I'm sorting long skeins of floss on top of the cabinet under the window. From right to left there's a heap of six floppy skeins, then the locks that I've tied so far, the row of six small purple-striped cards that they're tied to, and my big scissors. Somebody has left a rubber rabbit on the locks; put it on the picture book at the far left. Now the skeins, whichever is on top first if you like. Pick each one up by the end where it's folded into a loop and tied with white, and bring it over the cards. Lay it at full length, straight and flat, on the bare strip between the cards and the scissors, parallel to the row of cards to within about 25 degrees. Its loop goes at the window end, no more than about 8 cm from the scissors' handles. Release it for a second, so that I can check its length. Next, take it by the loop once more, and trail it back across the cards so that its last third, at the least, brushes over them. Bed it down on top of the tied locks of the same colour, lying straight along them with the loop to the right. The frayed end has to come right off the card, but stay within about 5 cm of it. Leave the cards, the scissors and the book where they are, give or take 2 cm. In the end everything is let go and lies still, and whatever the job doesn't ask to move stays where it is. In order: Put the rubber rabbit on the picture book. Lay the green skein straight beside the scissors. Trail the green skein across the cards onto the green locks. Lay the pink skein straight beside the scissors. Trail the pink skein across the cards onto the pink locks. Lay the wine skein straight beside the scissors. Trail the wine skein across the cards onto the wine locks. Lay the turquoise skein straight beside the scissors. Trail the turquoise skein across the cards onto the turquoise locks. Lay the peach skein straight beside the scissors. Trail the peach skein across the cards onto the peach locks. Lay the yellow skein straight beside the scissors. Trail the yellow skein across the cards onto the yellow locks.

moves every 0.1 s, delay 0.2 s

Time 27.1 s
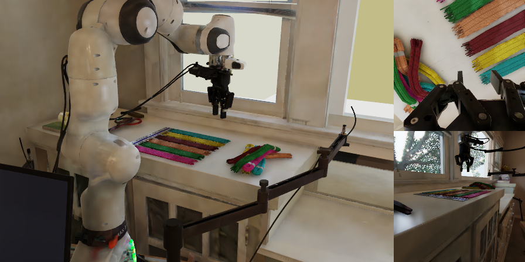C518 R525598581498600499449500586049e454510488

R591518494501488499500
R589521496501488499500
R586523497501489498500
R572520503500490498500
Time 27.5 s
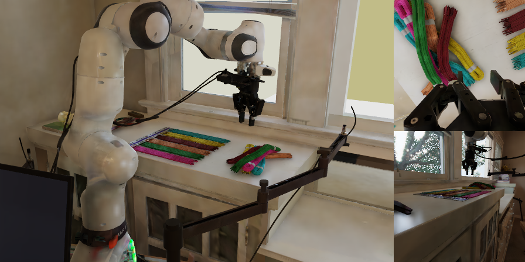C518 R549602571498600499441499581049e463513491

R559517508500491498500
R539510516500493498500
R524504520501495498500
R515500521500496498500
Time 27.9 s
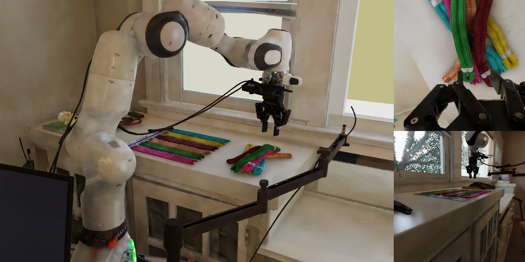C518 R569609564498600499435499576049e473518495

R510498519500497498500
R509498518500497498500
R508500517500497498500
R508500516
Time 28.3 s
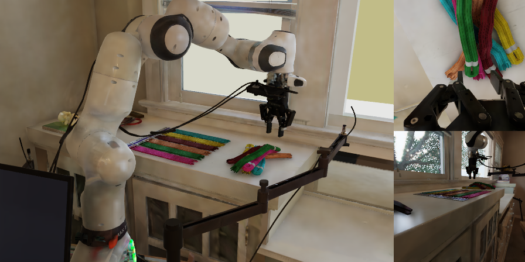C518 R571609565499600500435499576049e475520497

R507499512
R506497507
R505496502
R503496498
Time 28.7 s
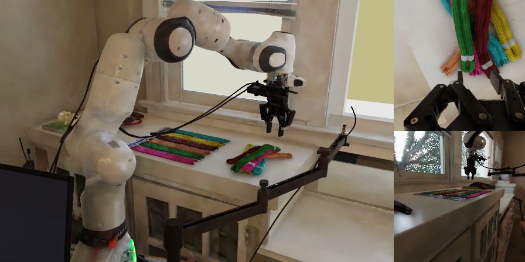C518 R572610569499600500433499574049e477522498

R500497497
R498499496
R498500497
R497500497
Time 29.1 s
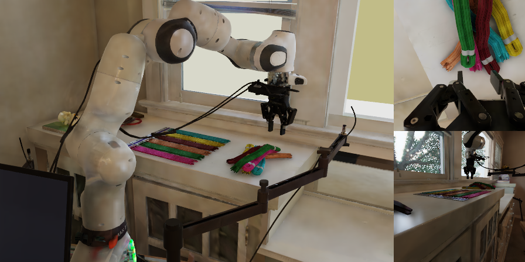C518 R573609570501600500433500574049e477522499

R497500497
R497500497
R498499498
R498499498
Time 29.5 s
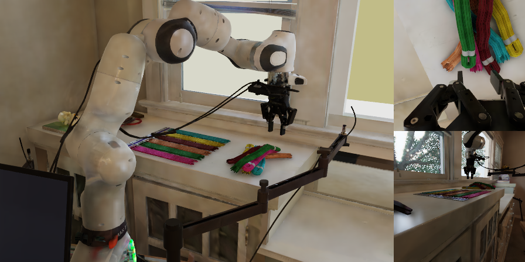C518 R573609570500600500433500574049e477522499

R498499498
R498499498
R498499498
R498499498
R498499499
R498499499
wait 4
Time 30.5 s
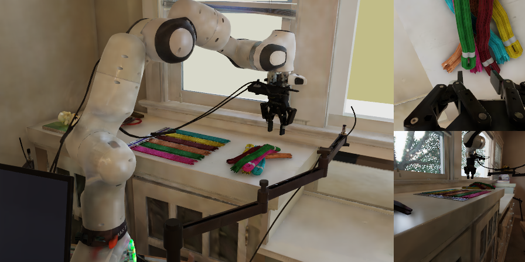C518 R573609569500600500433500574049e477522498

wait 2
R500511498500499500500
R498521495500498500500
R499521496
R501523498501497499500
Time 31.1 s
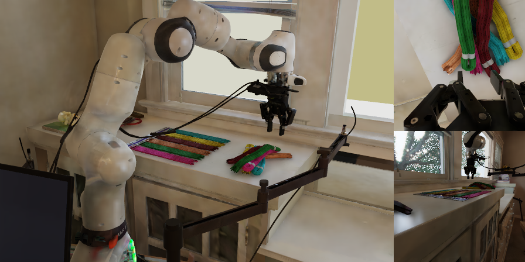C518 R572610568499600499433500574049e477522498

R503522499502497499500
R505521500502496498500
R505520501502497498500
R506515503502497498500
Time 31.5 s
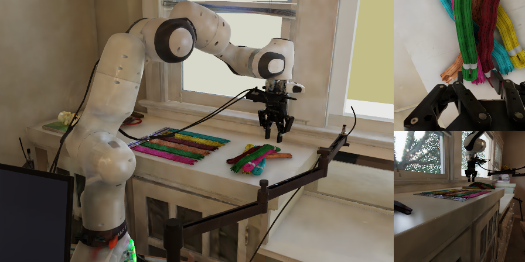C518 R570616567498600498432500574049e477522498

R507513504502497498500
R507512505502497498500
R508513505502497498500
R508514505502498498500
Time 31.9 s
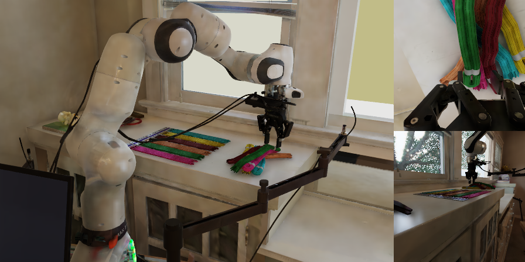C518 R570620566498600498432500573049e477522498

R508515506502498498500
R509513506502498499500
R509511506502498499500
R509508507502498499500
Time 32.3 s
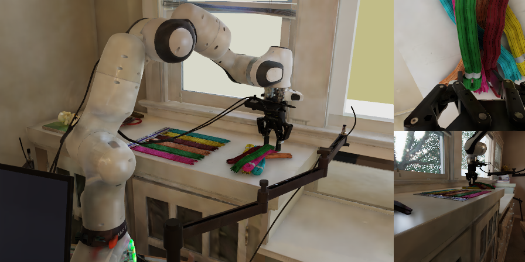C518 R569622565499600498432500573049e477522498

R510507507502498498500
R510506507502498498500
R510506507502498498500
R508506506
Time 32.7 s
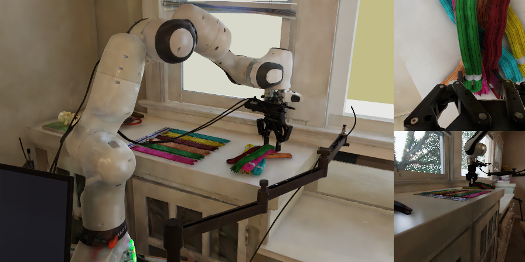C518 R569623566499600498432500573049e477522498

R506504504
R504501503
R503499502
R502497502
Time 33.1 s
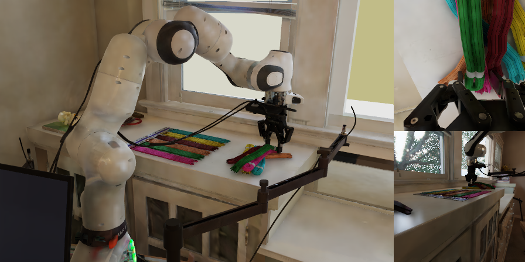C518 R571625566500600499431500572049e478523499

R501498502
R499499501
R498500501
R498500500
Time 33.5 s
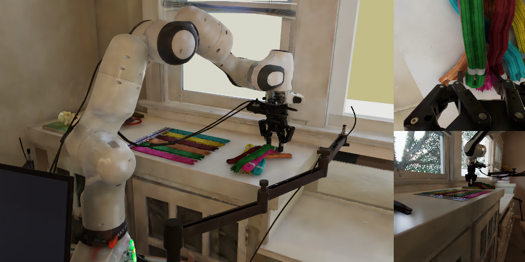C518 R572625567501600500430501572049e478523499

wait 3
R499500500500500501460
R499500499500500501460
R499500499499500501460
R499500499499500501464
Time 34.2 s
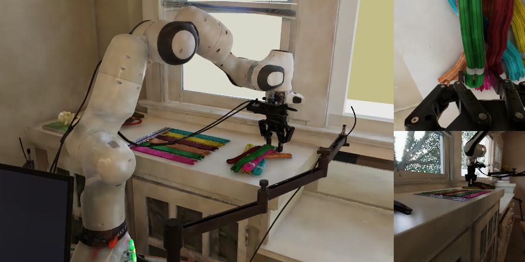C518 R572625567500600500431500572041e479523499

R499500499499500500468
R499500499499500500468
R499500499500500500468
hold
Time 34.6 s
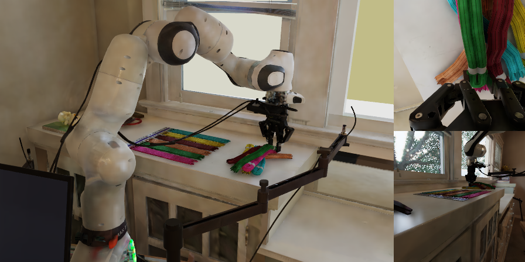C518 R572625567500600500431500572032e479523499

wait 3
R497489498
R495479497
R490458494
R485440492500499500490
R478425488500497499490
R474417486500495499490
R469417483500492499490
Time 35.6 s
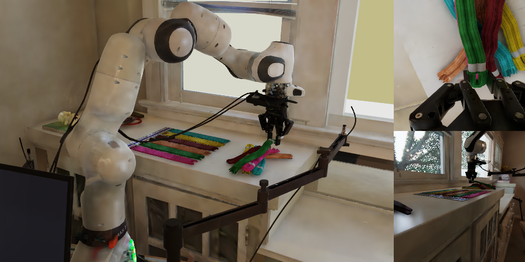C518 R569613566499600500430499571032e475520496

R466419482500489499490
R465422481500488499490
R465424481500487498490
R468430482500488498490
